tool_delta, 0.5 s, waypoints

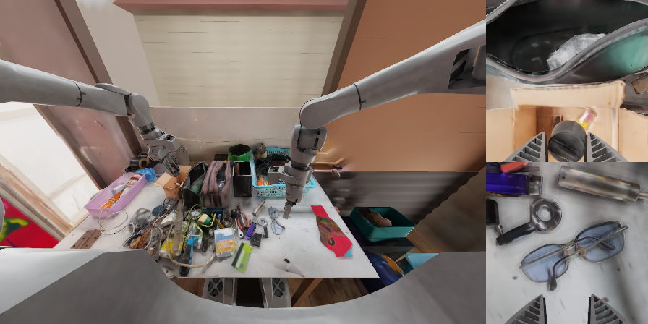R 185 487 365, 1 100 0, 37 -1 93, 38. L -348 424 559, 11 98 15, -16 16 -97, 32. Base. Camera 579, 0 55 84, 100 -1 0

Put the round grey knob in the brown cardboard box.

R500482527501501509501 L479502600499499500468 B500500500
